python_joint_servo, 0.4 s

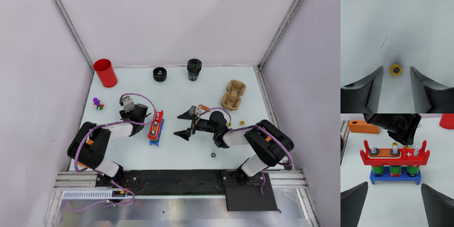R joints 36 90 23 64 -42 -2, 231 5 150, 20 98 -4, 98 -20 0, 87. L joints -26 88 34 3 -45 -38, 328 268 57, 71 45 -54, 51 -86 -4, 43. Camera -183 30 969, 51 1 -86, 0 -100 -2
right.servo_j([0.631, 1.570, 0.405, 1.111, -0.727, -0.027])
right.gripper.move(0.087)
left.servo_j([-0.451, 1.530, 0.589, 0.057, -0.794, -0.655])
left.gripper.move(0.043)

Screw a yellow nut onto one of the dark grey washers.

right.gripper.move(0.088)
left.servo_j([-0.442, 1.523, 0.589, 0.057, -0.800, -0.686])
left.gripper.move(0.044)
